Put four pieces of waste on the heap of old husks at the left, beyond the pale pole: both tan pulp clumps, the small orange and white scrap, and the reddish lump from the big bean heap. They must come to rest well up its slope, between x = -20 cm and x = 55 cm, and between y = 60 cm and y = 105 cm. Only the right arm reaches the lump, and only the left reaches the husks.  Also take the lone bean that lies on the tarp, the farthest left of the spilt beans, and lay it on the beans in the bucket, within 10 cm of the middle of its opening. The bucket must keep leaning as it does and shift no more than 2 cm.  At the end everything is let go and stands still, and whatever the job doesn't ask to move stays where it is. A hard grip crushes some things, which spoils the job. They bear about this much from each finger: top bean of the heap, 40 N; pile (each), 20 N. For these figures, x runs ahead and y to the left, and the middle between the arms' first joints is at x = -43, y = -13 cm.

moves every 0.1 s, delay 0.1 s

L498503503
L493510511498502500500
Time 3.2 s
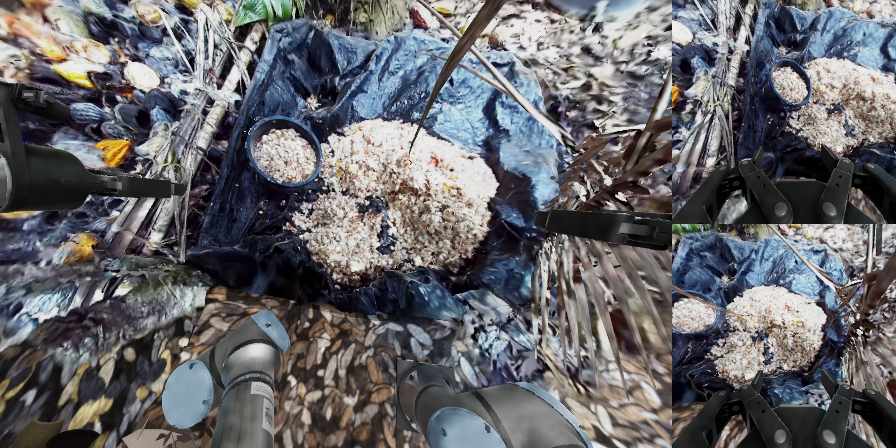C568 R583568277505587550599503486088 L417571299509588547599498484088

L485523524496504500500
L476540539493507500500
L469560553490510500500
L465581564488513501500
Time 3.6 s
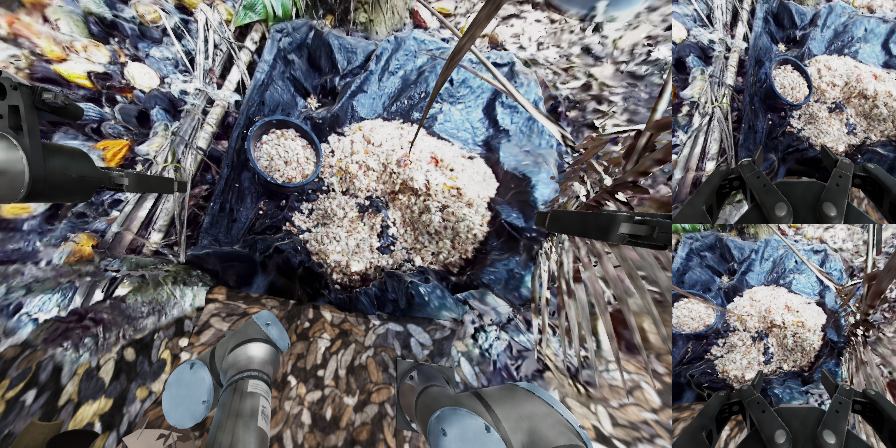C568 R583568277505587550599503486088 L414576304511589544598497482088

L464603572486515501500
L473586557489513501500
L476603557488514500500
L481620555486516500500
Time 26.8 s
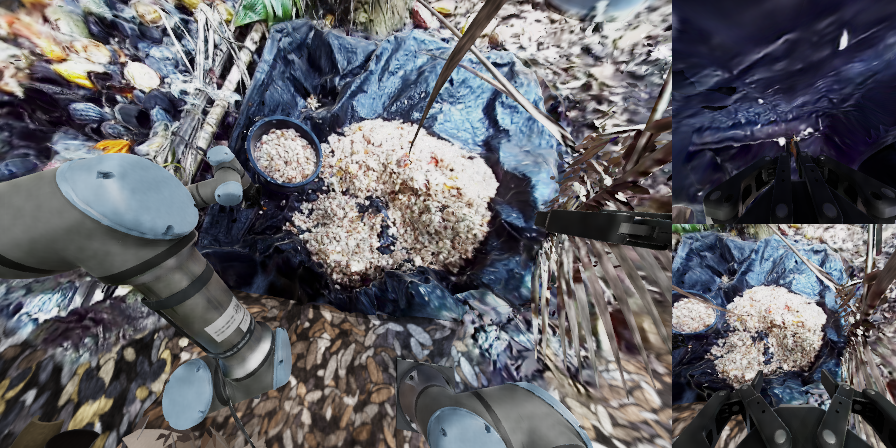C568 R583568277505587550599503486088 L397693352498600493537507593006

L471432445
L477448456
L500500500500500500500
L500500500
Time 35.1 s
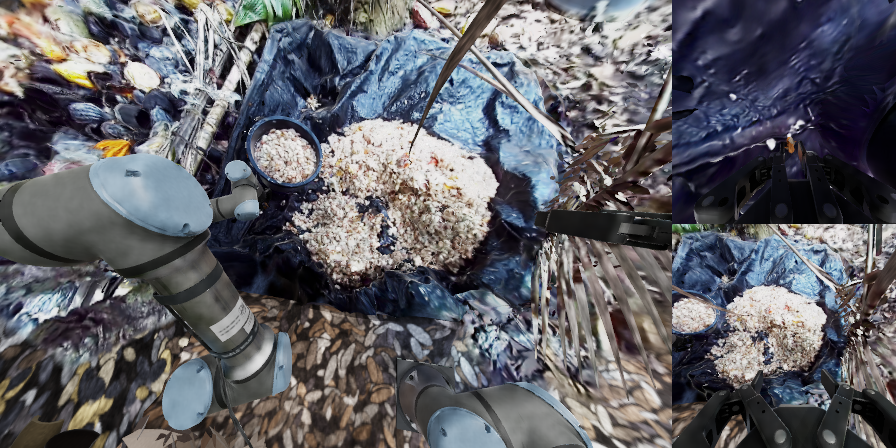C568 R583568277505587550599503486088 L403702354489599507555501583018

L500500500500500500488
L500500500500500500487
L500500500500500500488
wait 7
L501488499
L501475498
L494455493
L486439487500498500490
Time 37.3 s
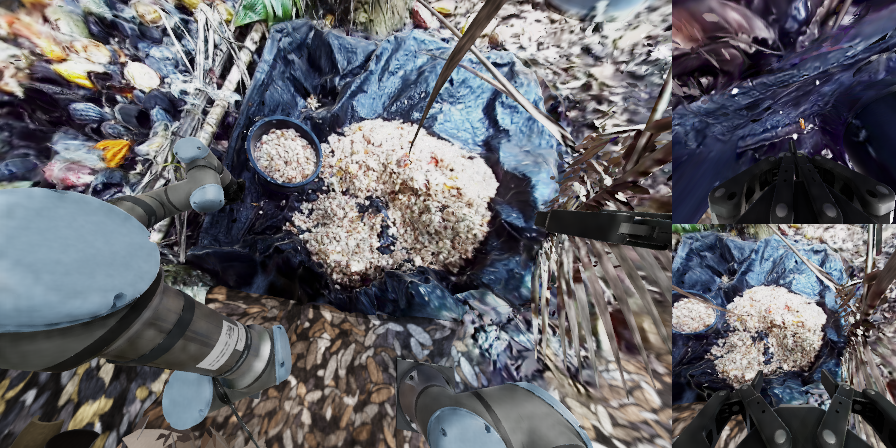C568 R583568277505587550599503486088 L390668346489599506552500586000

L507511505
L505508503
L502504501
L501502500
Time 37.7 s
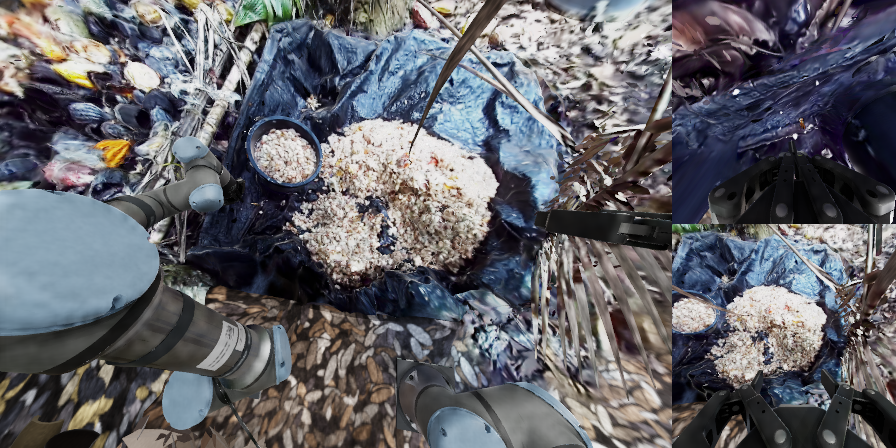C568 R583568277505587550599503486088 L391669346489599507552500585000

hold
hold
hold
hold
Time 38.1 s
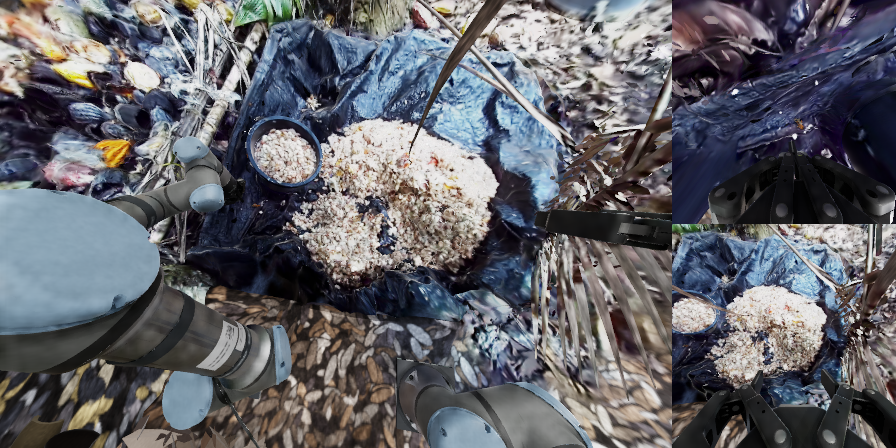C568 R583568277505587550599503486088 L391669346489599507552500585000

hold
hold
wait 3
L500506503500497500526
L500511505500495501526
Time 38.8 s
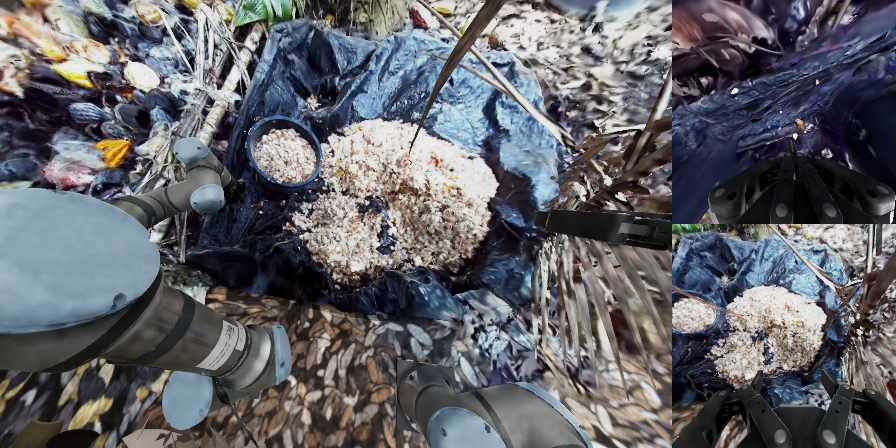C568 R583568277505587550599503486088 L391670346489599506552500585000

L500516507501493502526
L500519509501492502525
L500521509501492503510
L500522509501492503500
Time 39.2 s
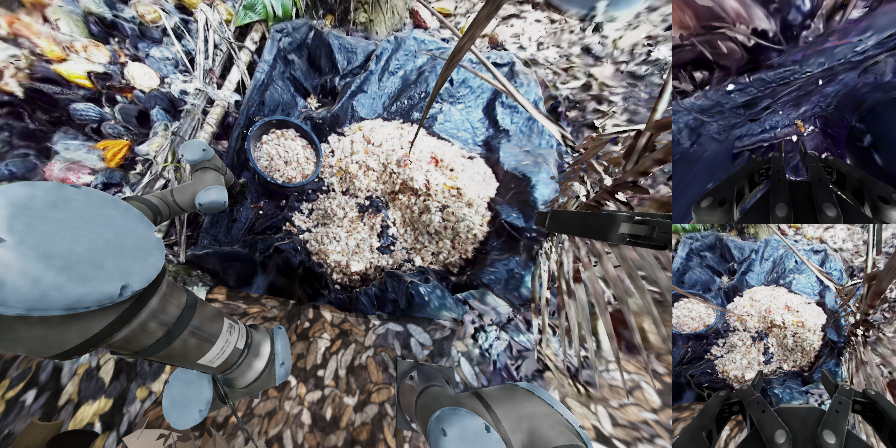C568 R583568277505587550599503486088 L391673347488599506548501588026

L500519508501493502500
L501519509501493502500
L501519509501492502500
L501520509501492502500
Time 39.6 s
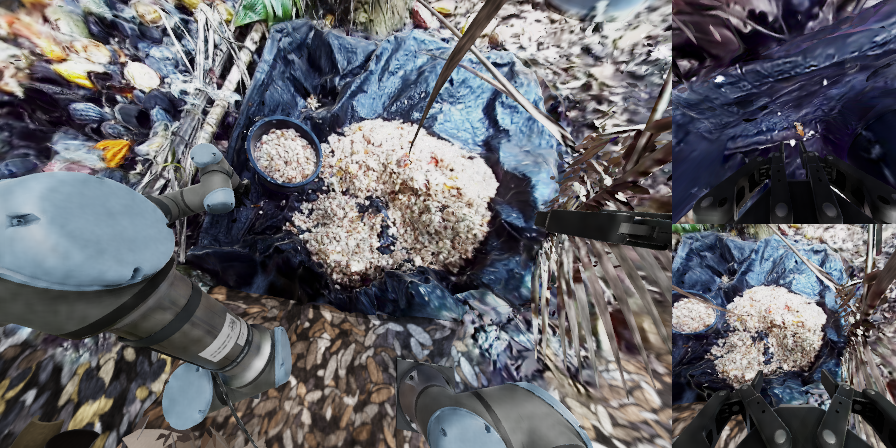C568 R583568277505587550599503486088 L391678349485599506542501591026

L501521510501491502500
L501521509501492502500
L500520509501492502500
L500519509501493502500
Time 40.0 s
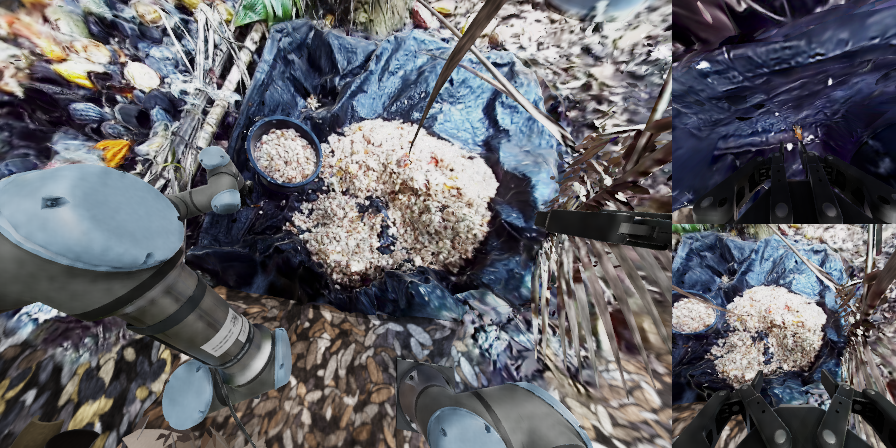C568 R583568277505587550599503486088 L392684351483598505536501593026

L500514507501494502500
L500512506501495502500
L500511506501495502500
L500511506500495502500
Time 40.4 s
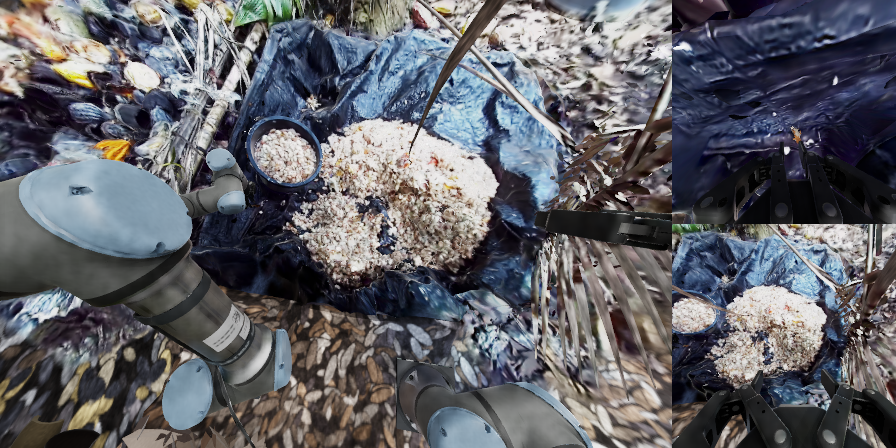C568 R583568277505587550599503486088 L392688352482598505531501595026

L500511506500495501500
L500511506500496501500
L500510505501496501500
L500509505501497501500
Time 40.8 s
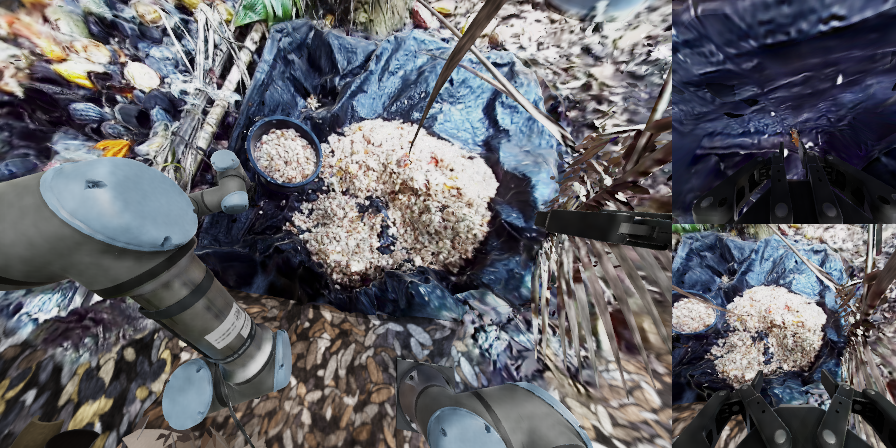C568 R583568277505587550599503486088 L392691353480598504527502596026

L500508505501497501500
L500507505501497501500
L500506504500497501500
L500505504
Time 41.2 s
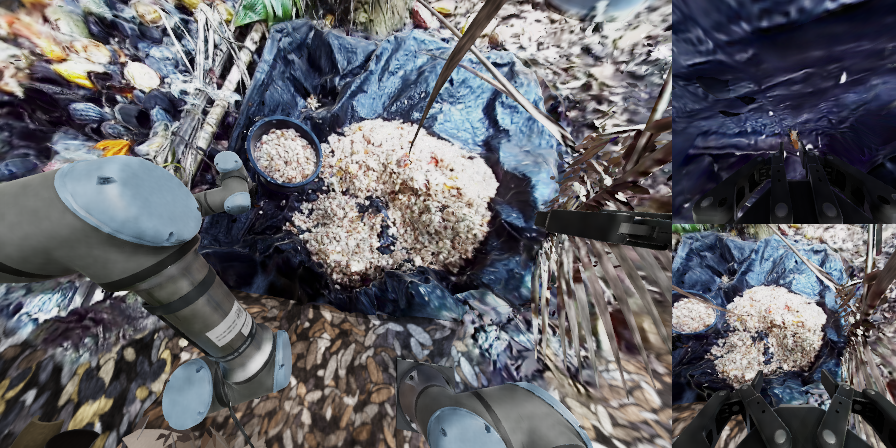C568 R583568277505587550599503486088 L392693354479598504525501597026

L500505503
L500504503500498501500
L500504503
L500504503
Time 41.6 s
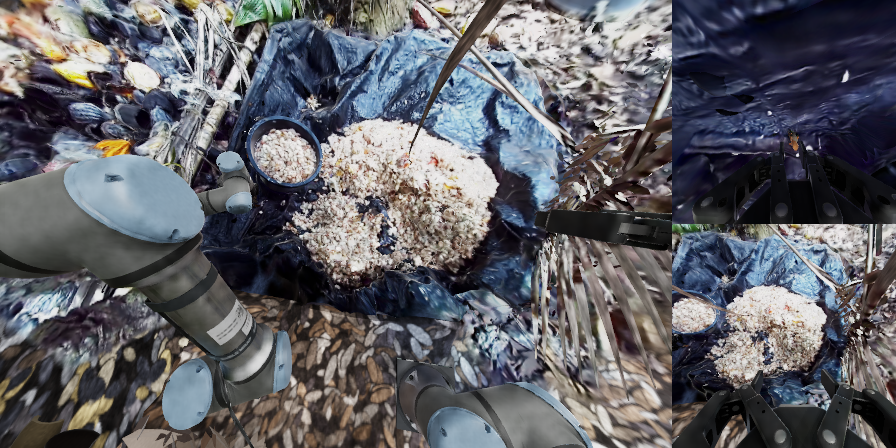C568 R583568277505587550599503486088 L392694355479598503523502597026

L500503503501498501500
L500503503
L500503503
L500503503
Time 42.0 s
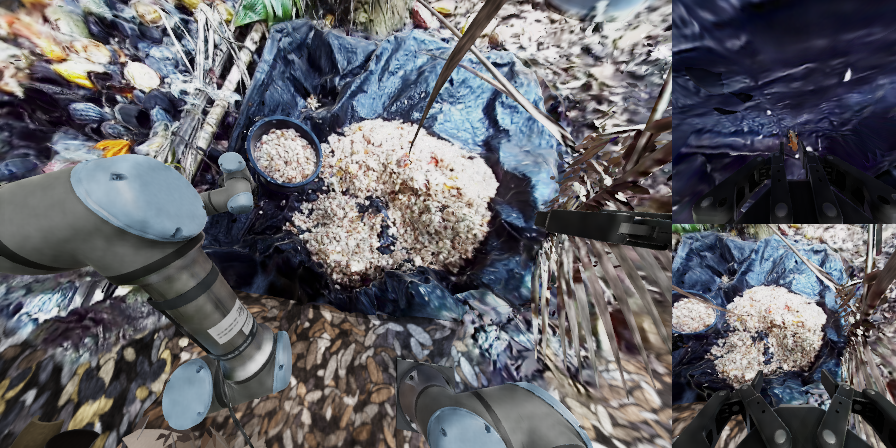C568 R583568277505587550599503486088 L392695355478597503522502598026

L500503503500498500500
L500503503
L500503503
L500503503
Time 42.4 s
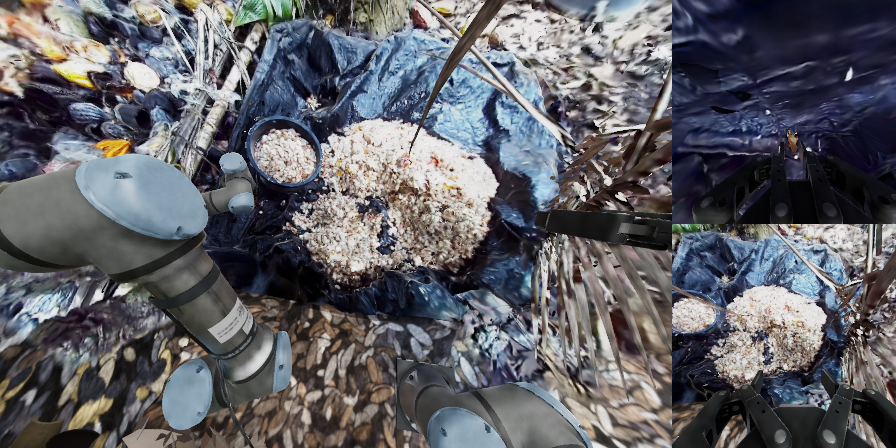C568 R583568277505587550599503486088 L392696355478597503520502598026

L500502502
L500501502
hold
hold
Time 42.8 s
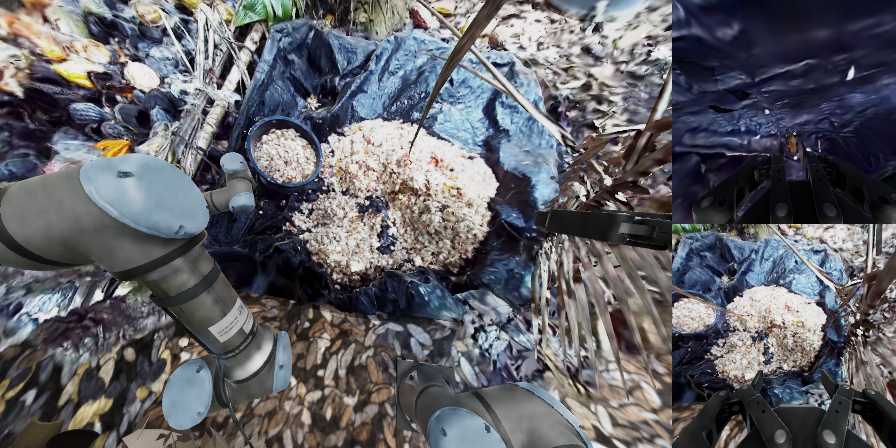C568 R583568277505587550599503486088 L392697356478597503520502598026

hold
L499501501501499501500
L498501501
L498502501
L497502501
L497503500
L497503500
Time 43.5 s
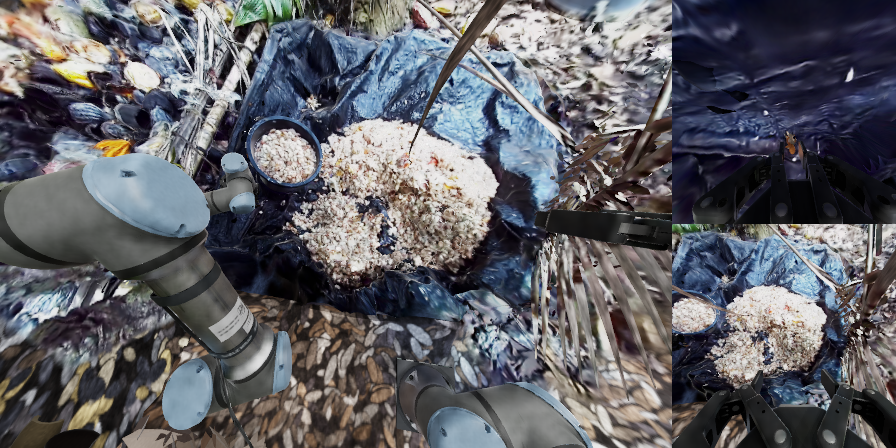C568 R583568277505587550599503486088 L392697356477597503519501598026

L497503500
L497502500
L497502501
L497503501
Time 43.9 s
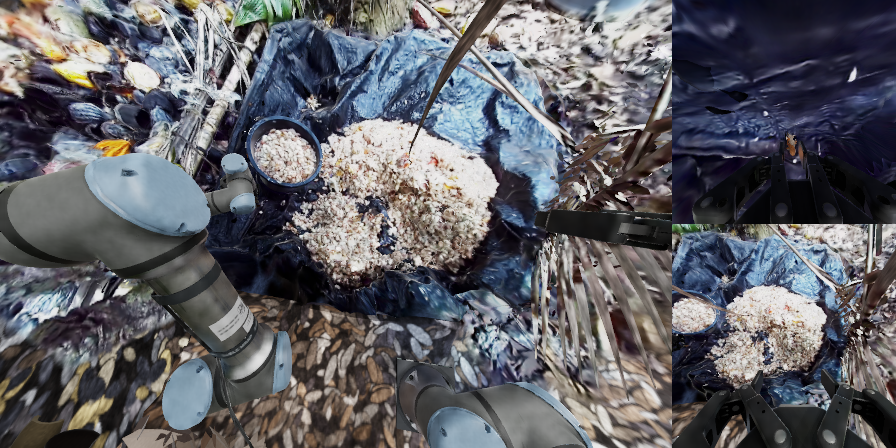C568 R583568277505587550599503486088 L391698356477597503519501598026

L497503501
L497503501
L497503501
L497503501
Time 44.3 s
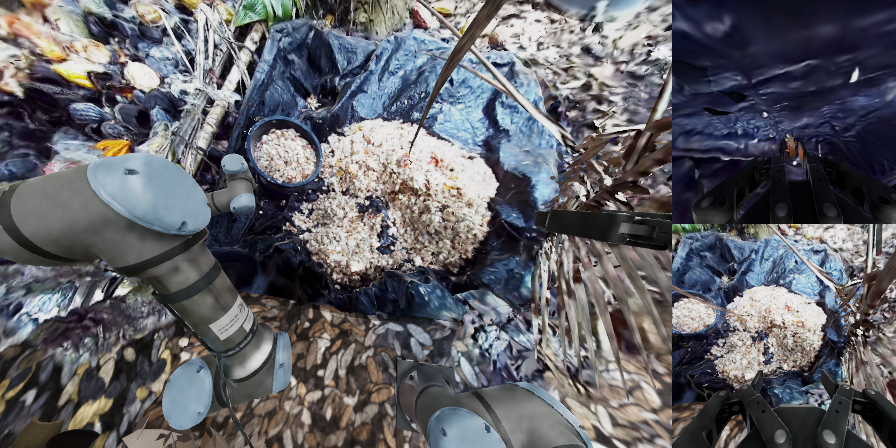C568 R583568277505587550599503486088 L391698356477597503519501598026

L497503500
L497503500
L498503500
L498503500
